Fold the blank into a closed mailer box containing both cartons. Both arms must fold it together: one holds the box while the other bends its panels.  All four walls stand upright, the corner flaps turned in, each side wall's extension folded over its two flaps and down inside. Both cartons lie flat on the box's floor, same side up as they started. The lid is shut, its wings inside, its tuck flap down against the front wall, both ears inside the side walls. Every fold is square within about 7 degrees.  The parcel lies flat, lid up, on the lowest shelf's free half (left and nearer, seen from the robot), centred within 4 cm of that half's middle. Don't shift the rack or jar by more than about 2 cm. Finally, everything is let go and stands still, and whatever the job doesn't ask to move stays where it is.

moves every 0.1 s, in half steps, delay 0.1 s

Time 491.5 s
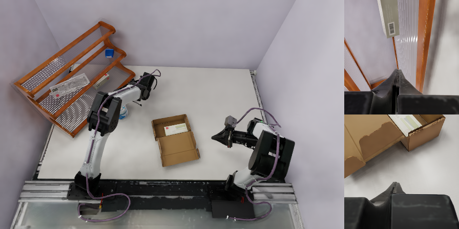C559 R559722349409529529531500595000 L437725417427540555530592473000

L505494504
L507494503
L507494503
L507494503
L504496502
hold
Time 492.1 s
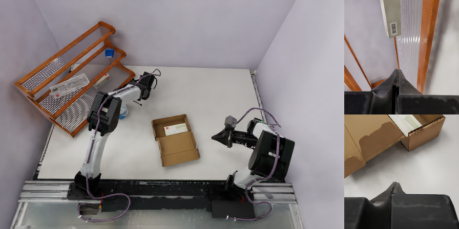C559 R559722349409529529531500595000 L437724418427539556530592474000

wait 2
L488500508
L476502514
L463502520503500501500
L451506523
L446510524501498502500
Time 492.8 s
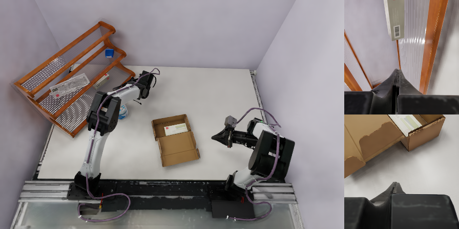C559 R559722349409529529531500595000 L435723420427538556529593476000

L448512523
L453514524501500502500
L456520524
L469524515
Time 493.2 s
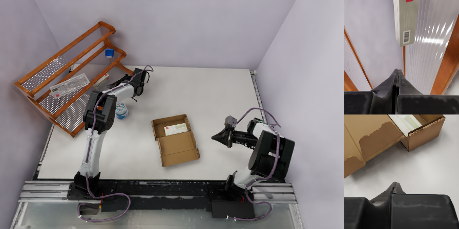C559 R559722349409529529531500595000 L427722424424535555528594479000

L471528514497502499500
L473532513
L473536513494504499500
L477538508493502500500
